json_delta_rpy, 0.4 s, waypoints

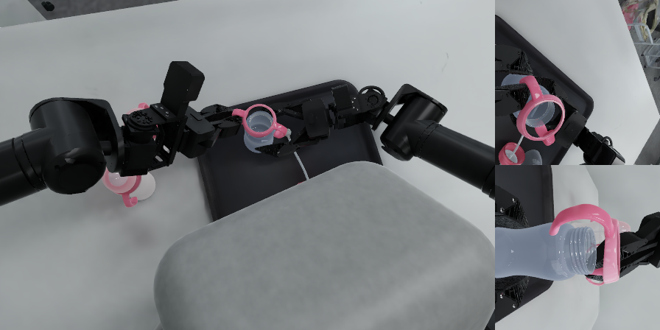R 348 -28 52, 0 97 -26, 100 0 1, 58. L 371 11 137, 31 -64 -70, -77 -60 21, 10. Camera 148 25 826, 17 -3 -98, -17 -99 0

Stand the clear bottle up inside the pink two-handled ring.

{"right": {"position": {"x": -2.2, "y": -1.2, "z": -3.9}, "rotation": {"roll": -0.6, "pitch": 0.5, "yaw": 0.0}, "grip": 0.20}, "left": {"position": {"x": -1.8, "y": 0.8, "z": -8.8}, "rotation": {"roll": -0.1, "pitch": 0.3, "yaw": 0.1}, "grip": 0.00}}
